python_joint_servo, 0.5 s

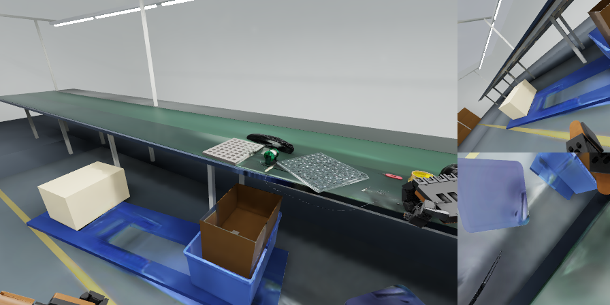R joints 100 -85 109 95 -48 -7 -136, 692 -610 7, 34 6 -94, -78 57 -25, 31, tips -96 -78 145, -91 -107 144, -68 -125 143, -37 -90 43, -19 -109 34. L joints -74 -79 -146 81 -72 -107 11, 571 502 -292, 88 28 -38, 27 -96 -7, 151, tips -94 46 167, -183 208 115, -159 231 111, -37 91 42, -18 109 35. Torso joints 250. Base. Camera 82 1 492, 92 1 -40, 1 -100 -1
right.servo_j([1.744, -1.477, 1.911, 1.666, -0.835, -0.118, -2.365])
right.gripper.move(0.031)
right.move_thumb(-0.096, -0.078, 0.145)
right.move_index(-0.091, -0.107, 0.144)
right.move_middle(-0.068, -0.125, 0.143)
right.move_ring(-0.037, -0.090, 0.043)
right.move_little(-0.019, -0.109, 0.034)
left.servo_j([-1.299, -1.375, -2.548, 1.421, -1.264, -1.864, 0.187])
left.gripper.move(0.151)
left.move_thumb(-0.094, 0.046, 0.167)
left.move_index(-0.183, 0.208, 0.115)
left.move_middle(-0.159, 0.231, 0.111)
left.move_ring(-0.037, 0.091, 0.042)
left.move_little(-0.018, 0.109, 0.035)
torso.move(0.250)
base.move(0.000, 0.000, 0.000)

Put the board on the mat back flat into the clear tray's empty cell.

right.servo_j([1.744, -1.465, 1.912, 1.656, -0.825, -0.107, -2.361])
right.gripper.move(0.024)
right.move_thumb(-0.097, -0.079, 0.144)
right.move_index(-0.088, -0.103, 0.142)
right.move_middle(-0.063, -0.118, 0.140)
left.move_index(-0.183, 0.207, 0.115)
left.move_little(-0.019, 0.109, 0.034)
